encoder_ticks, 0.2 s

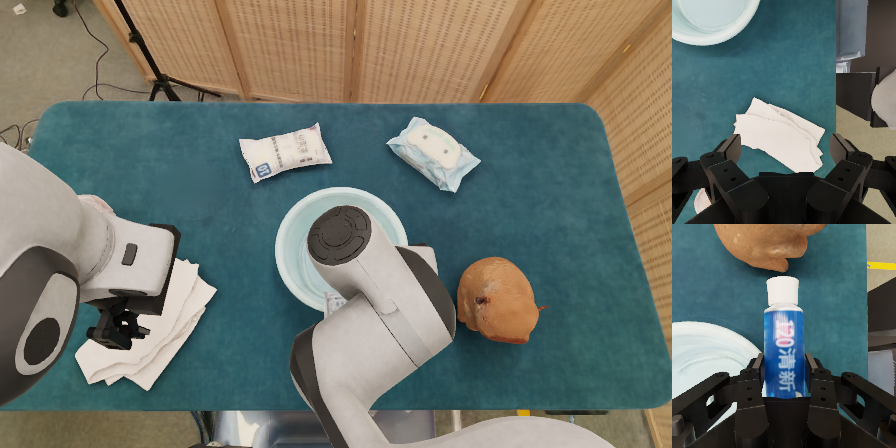R joints -5 -10 34 -150 -12 132 78, 361 -102 155, -2 -28 -96, -100 -7 4, 35. L joints -1 -40 0 -154 0 112 45, 324 242 298, -4 0 -100, -100 2 4, 85. Camera 229 -11 849, 36 1 -93, 6 -100 1
1990,1939,2436,346,1915,3550,2932,35,2037,1596,2045,298,2043,3323,2560,85

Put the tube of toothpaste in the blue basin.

1973,2075,2454,492,1822,3497,3002,0,2037,1596,2045,298,2043,3323,2560,85
